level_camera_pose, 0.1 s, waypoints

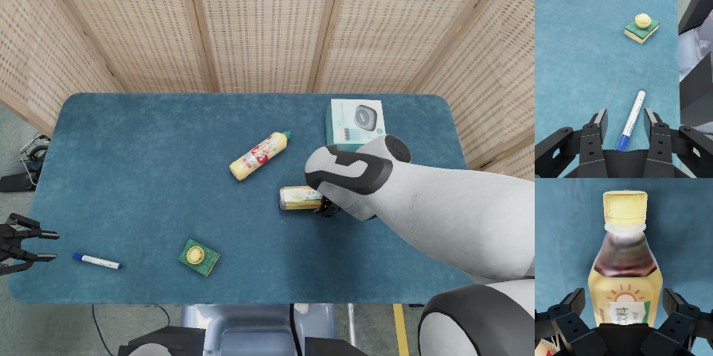R 154 820 255, -35 94 -1, 5 0 -100, 85. L -507 706 93, 64 76 3, 18 -11 -98, 40. Camera 853, 1 93 36, 100 -1 0
R538705314465594499505500400085 L373677273564576503518489402040

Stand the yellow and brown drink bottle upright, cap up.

R538705313466594498505499400045 L373677273564577503518489402040
